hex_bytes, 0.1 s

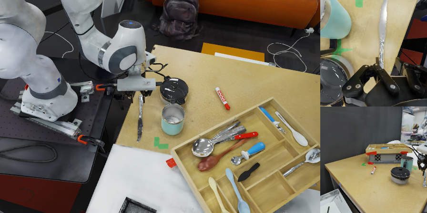R -93 790 518, -1 98 -18, -100 -1 -2, 46. Camera 846, 0 85 52, 100 0 0

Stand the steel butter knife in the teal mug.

8008008008008008007DA
